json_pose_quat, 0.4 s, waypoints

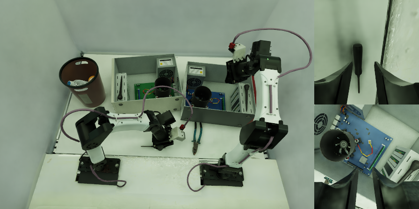R 381 -300 280, 52 31 -80, 46 -89 -5, 24. L 112 4 41, -19 -38 -90, -97 -6 23, 37. Camera -170 11 990, 48 3 -88, 6 -100 0
{"right": {"position": [0.381, -0.300, 0.280], "rotation": [0.098, -0.922, -0.218, -0.303], "gripper": 0.024}, "left": {"position": [0.112, 0.004, 0.041], "rotation": [0.212, 0.727, -0.651, 0.056], "gripper": 0.037}}

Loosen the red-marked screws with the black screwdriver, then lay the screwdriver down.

{"left": {"position": [0.143, -0.009, 0.069], "rotation": [0.044, 0.731, -0.681, 0.017], "gripper": 0.038}}
